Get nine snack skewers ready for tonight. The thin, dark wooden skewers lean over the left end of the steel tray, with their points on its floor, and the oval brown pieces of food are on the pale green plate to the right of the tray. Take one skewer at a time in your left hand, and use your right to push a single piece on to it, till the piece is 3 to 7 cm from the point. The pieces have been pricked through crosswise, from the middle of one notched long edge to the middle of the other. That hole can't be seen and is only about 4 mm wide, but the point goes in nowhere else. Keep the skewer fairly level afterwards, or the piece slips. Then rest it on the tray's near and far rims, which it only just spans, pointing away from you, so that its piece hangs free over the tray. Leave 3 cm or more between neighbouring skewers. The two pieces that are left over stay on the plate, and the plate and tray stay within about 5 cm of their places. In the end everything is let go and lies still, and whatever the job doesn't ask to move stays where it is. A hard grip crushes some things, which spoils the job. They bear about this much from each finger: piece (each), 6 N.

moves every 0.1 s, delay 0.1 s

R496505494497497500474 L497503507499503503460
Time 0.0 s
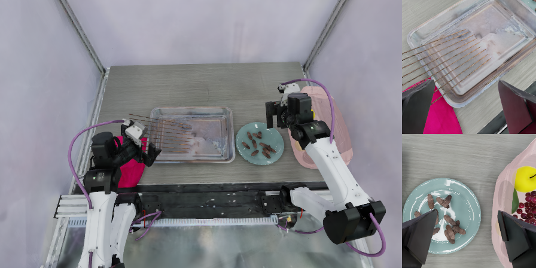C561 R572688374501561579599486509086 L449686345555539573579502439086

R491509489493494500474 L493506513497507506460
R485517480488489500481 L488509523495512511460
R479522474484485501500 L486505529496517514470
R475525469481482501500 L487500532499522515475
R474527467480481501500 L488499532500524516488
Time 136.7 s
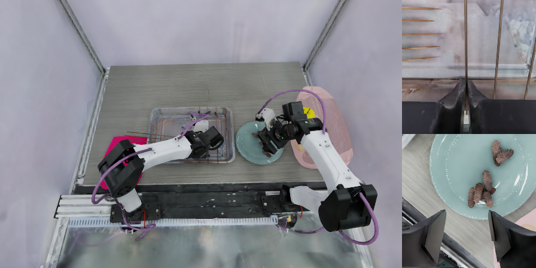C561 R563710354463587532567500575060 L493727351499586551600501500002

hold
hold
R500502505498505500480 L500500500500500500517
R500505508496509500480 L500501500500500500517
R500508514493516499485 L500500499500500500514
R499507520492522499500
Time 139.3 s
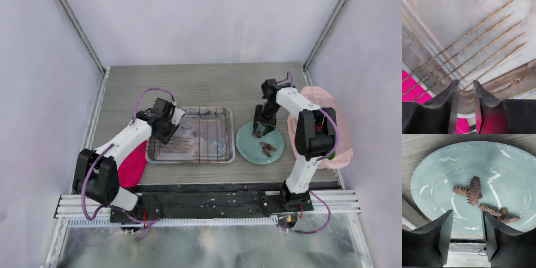C561 R560727376490599501597510476041 L455719363516593533580508441017

R504494503501503498500 L478491509496539498500
R503496502 L478492510496539498500
R502499500 L477493509495538498500
L477493507495538497500
L477493507495538497500
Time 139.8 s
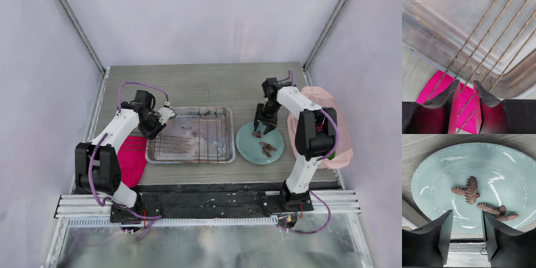C561 R561726377492600502596509473041 L440719368521596521555506417017

L479493506496536496500
L489493502497530495500
L494492500497526495500
L498492500497524494500
L497492502497521494500
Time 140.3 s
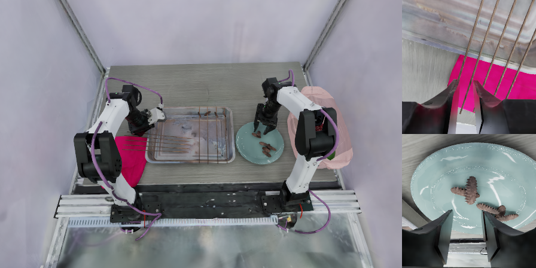C561 R561726377492600502596508473041 L428719372522597509527502404017

L497493501497518494500
L502493498497514494500
L504492497498513493500
L505492498498511493500
L503492499498511494500
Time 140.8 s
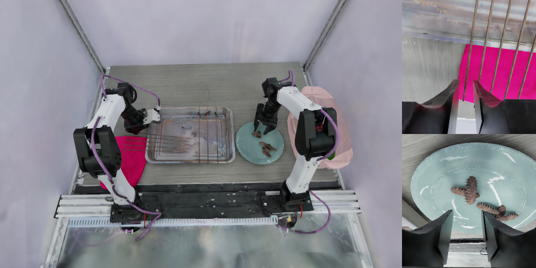C561 R561726377492600502596508473041 L424719374523597504512501401017

L503493500498510494500
L503493500498510494500
L504493499498508494500
L506493498498506494500
L509492497498505494500
